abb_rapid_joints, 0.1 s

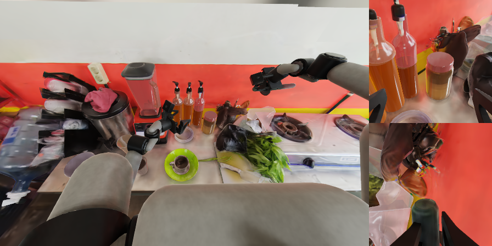R joints -41 72 -25 -106 -9 0 -60, 600 -316 340, 50 17 -85, 83 20 53, 18. L joints 23 30 0 -144 16 28 -35, 497 61 242, 66 -74 -15, -75 -66 1, 89. Torso joints 691. Base. Camera 66 60 636, 70 -1 -71, -1 -100 1
T_ROB_R: MoveAbsJ [-40.7,72.3,-25.5,-105.5,-9.0,0.0,-60.1], vmax, fine, tool0;
T_ROB_R: g_MoveTo 17.9;
T_ROB_L: MoveAbsJ [22.8,29.7,0.4,-143.8,16.3,28.0,-34.6], vmax, fine, tool0;
T_ROB_L: g_MoveTo 89.1;
Set_torso [691.4];
Set_base [0.0,0.0,0.0];

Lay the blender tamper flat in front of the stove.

T_ROB_R: MoveAbsJ [-40.3,72.5,-25.7,-102.7,-11.3,-5.2,-63.4], vmax, fine, tool0;
T_ROB_R: g_MoveTo 0.0;
T_ROB_L: MoveAbsJ [21.8,29.6,-3.0,-143.4,14.8,28.3,-31.8], vmax, fine, tool0;
T_ROB_L: g_MoveTo 90.0;
Set_base [0.0,0.1,0.0];
